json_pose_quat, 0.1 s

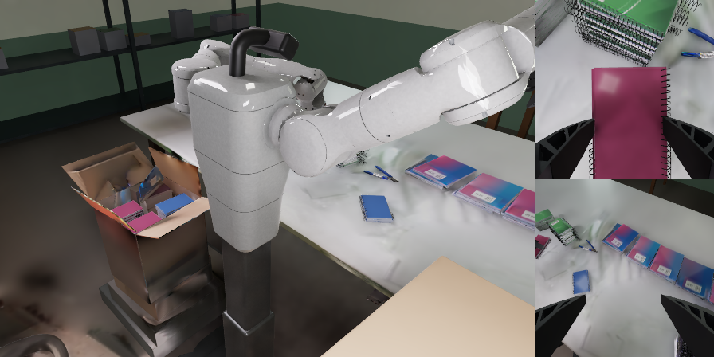R 459 -369 449, 50 31 -81, 52 -85 0, 89. L 487 199 114, 26 1 -97, 20 -98 4, 82. Camera -534 -645 779, 58 63 -52, 74 -68 0
{"right": {"position": [0.459, -0.369, 0.449], "rotation": [0.083, -0.915, -0.258, -0.299], "gripper": 0.089}, "left": {"position": [0.487, 0.199, 0.114], "rotation": [0.009, 0.986, 0.100, 0.129], "gripper": 0.082}}

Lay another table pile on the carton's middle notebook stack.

{"right": {"rotation": [0.084, -0.915, -0.258, -0.299], "gripper": 0.090}, "left": {"position": [0.498, 0.254, 0.104], "rotation": [0.028, 0.976, 0.129, 0.171], "gripper": 0.041}}
